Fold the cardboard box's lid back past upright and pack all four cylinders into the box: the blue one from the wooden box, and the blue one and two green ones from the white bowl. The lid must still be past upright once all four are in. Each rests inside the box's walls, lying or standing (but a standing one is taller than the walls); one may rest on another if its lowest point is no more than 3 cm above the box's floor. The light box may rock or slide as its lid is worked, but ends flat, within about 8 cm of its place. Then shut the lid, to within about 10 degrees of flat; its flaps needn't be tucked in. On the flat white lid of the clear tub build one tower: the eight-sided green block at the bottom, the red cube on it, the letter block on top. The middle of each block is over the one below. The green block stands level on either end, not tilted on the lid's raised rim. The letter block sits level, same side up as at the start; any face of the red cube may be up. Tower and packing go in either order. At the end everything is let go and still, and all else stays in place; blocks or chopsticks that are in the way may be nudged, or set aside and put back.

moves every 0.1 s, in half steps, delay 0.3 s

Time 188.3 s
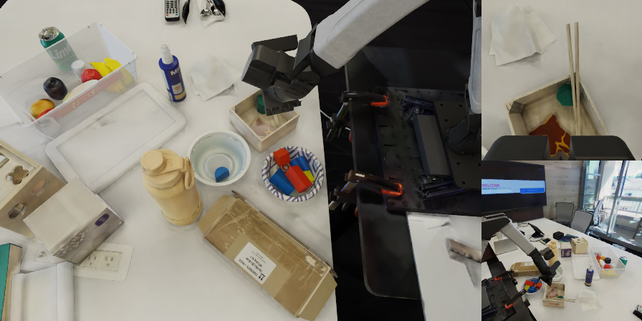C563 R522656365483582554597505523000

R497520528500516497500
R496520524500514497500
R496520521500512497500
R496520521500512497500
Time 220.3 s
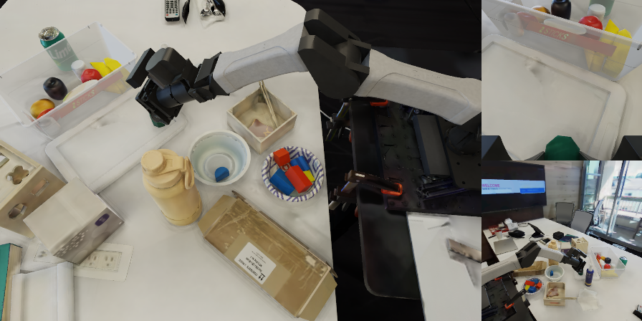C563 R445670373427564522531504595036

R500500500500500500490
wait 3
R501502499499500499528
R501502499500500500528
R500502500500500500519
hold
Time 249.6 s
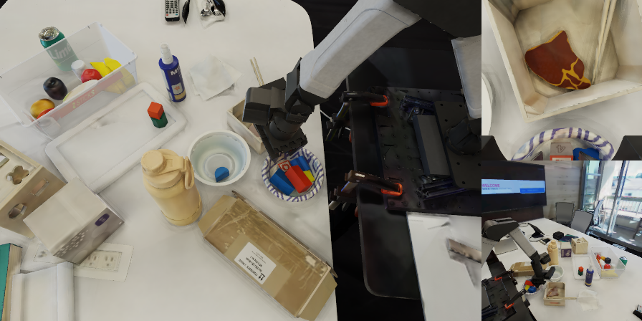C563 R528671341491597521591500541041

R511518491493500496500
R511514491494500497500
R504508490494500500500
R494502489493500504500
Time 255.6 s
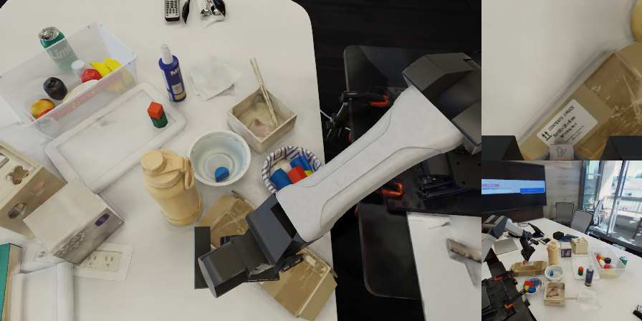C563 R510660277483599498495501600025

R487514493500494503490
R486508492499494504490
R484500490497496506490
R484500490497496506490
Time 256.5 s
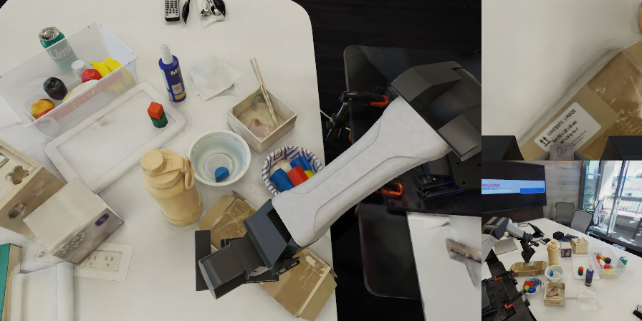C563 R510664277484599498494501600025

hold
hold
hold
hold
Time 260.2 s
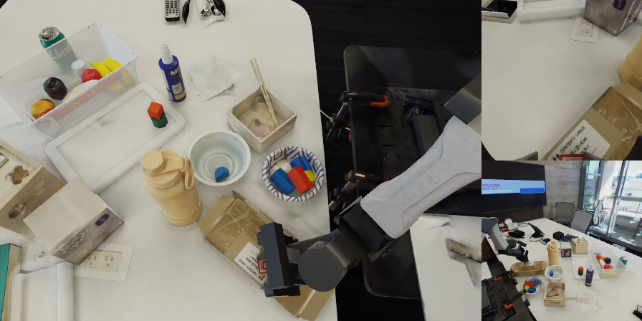C563 R508661273423563488489505599052

R528530525507502490500
R527528521507502490500
R526528517504500490500
R524526515504498490500
R520520508501498490500
R497494497
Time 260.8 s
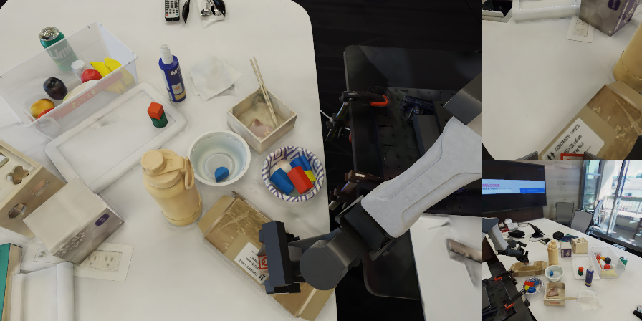C563 R509661275423563491491503600052

R482476487493502507500
R482476487493502507500
R483476489494502506500
R492486497497500503516
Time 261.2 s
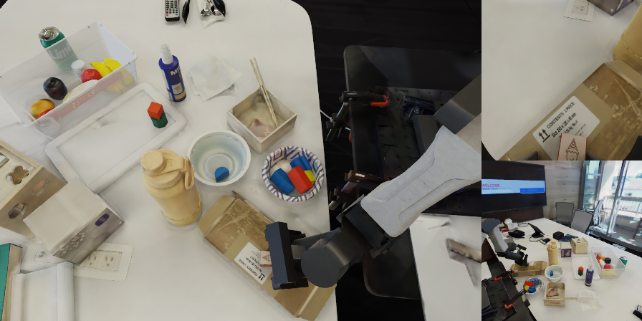C563 R514667277428569492489500599052

R501498504500500500516
R490464499497500506508
R480430494494500509500
R482400499494500509500
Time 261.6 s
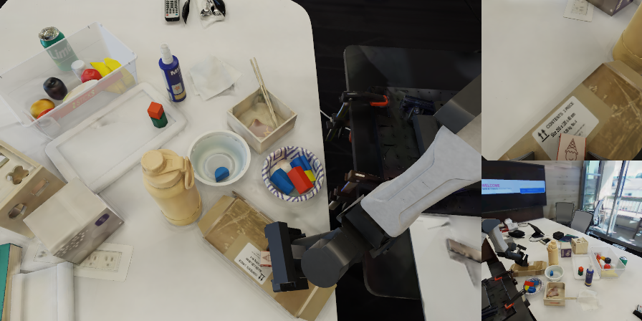C563 R514667277428569492489500599065

R480376497494500511500
R483392500497504503500
R493424504500506492500
R490444501499508487500
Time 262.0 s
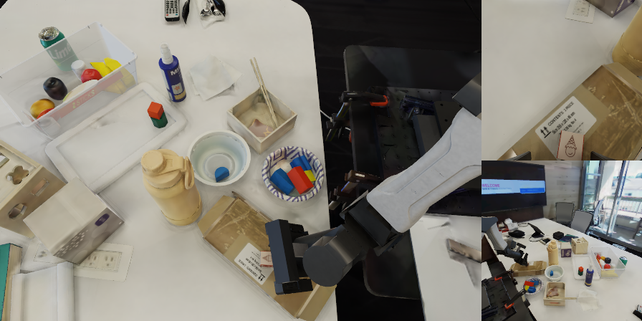C563 R515661277429570491488501599068

R479438490493508490500
R466430483489512489500
R462428479487514484500
R460436480484516482500
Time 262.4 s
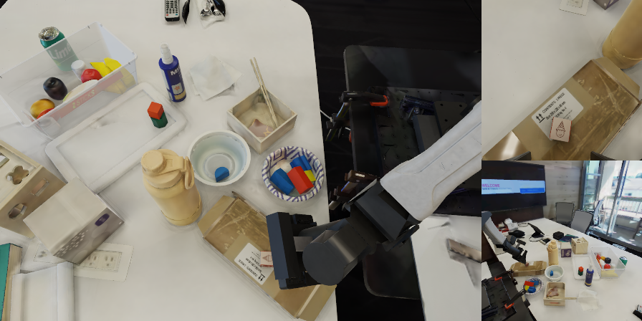C563 R519656280438578496489496599068

R463450480484518479500
R472466483487518476500
R477484486490516470500
R484492490493516467500
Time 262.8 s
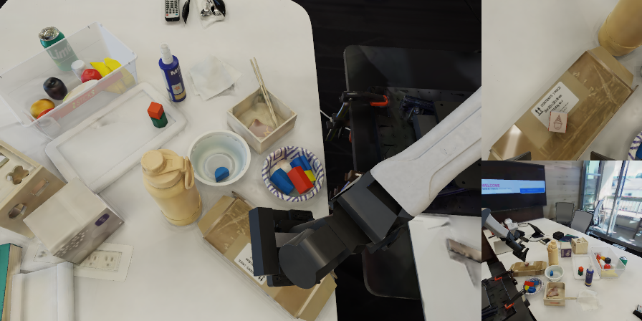C563 R519649281454589501496497600068

R482494490491516469500
R476490487490512484500
R474490486492508497500
R479490490494504503500
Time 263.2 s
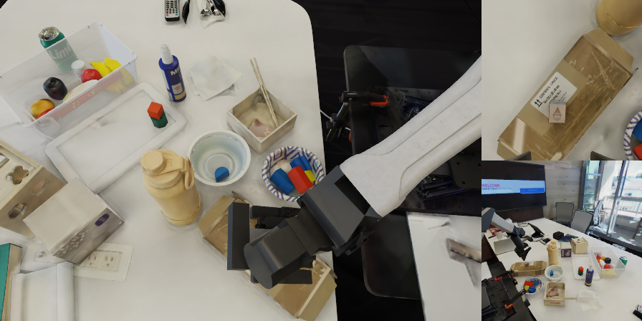C563 R520647281475597503504497600068

R482492493
R482494496
R480494497
R483494497
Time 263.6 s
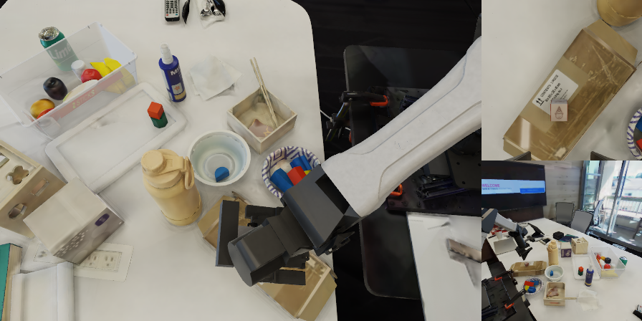C563 R520647280480598502507500600068

R489498500
R494500503
R497500503
hold
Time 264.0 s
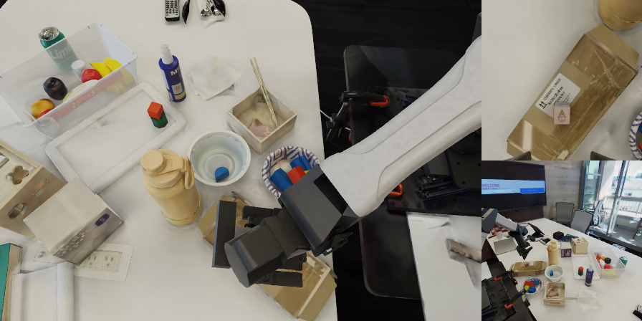C563 R518646279479598501508501600068

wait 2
R499496499494514497500
R499492499489528492500
R500488500484540487500
R501488496482546487500
R503488492479548487500
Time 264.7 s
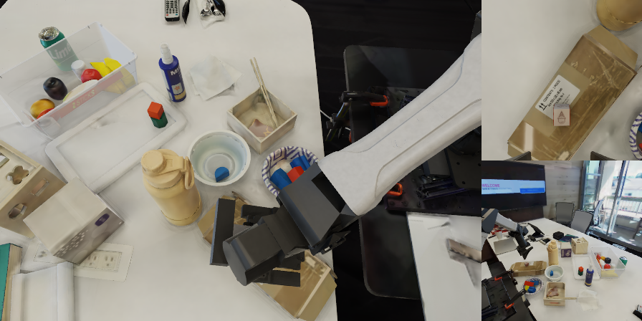C563 R517646279480598501511502599068

R506486489479548487500
R506484489477550486500
R504480490479550487500
R503478489479550487500
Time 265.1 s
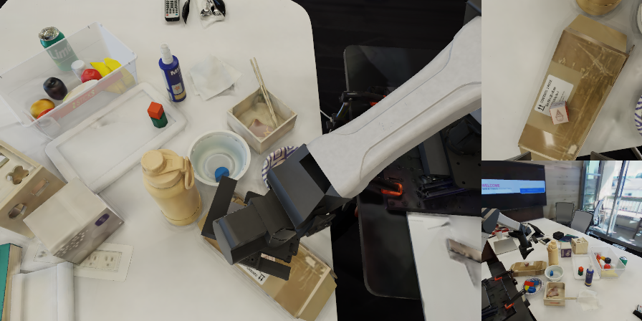C563 R518645280485599497534508594068

R504476490479550487500
R506474489477550486500
R508472491477550486500
R510472493477550486500
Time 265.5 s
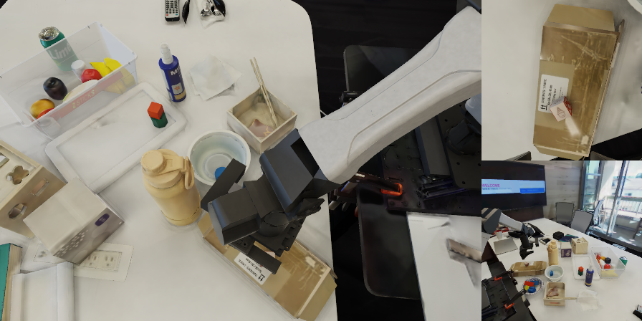C563 R518644280490599491557513581068

R513474496479550485500
R510470496479550487500
R504466496477550489500
R500464494477550492500
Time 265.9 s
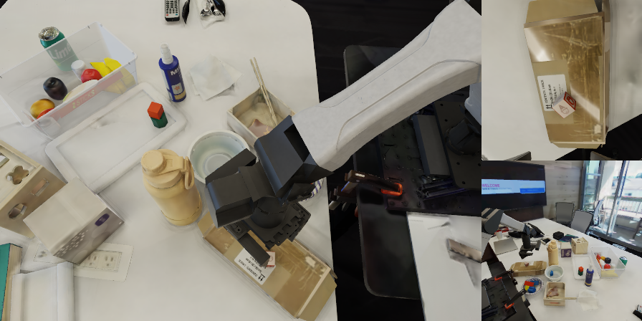C563 R518644279495599484577515562068

R499466496477550492500
R500468497477550489500
R500470497479550487500
R500472497479550487500
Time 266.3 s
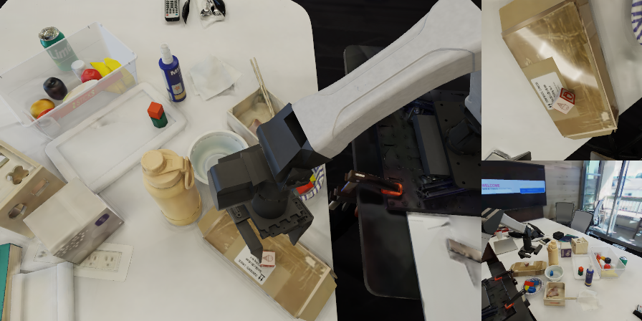C563 R518643278496597476591514539068

R500474497477550489500
R501484499479546487500
R501494499480544486500
R504506499487530487500
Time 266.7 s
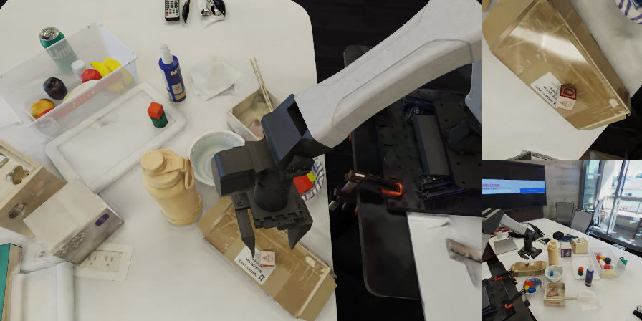C563 R517643278494595468599510514068

R510516499493518490500
R514524500497508492500
R521534501500504492500
R525540503501502490500
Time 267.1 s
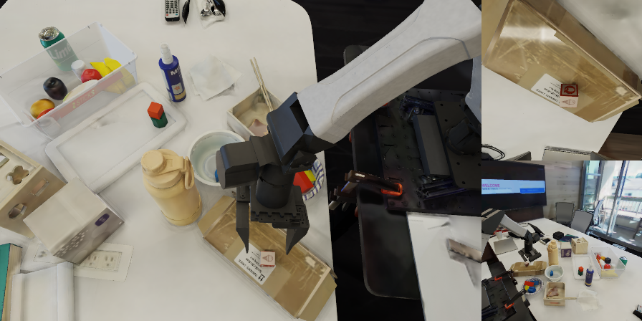C563 R515643277492592462600506493068

R525538503501500490500
R525534503501500490500
R523534503500500492500
R521532501501500493500
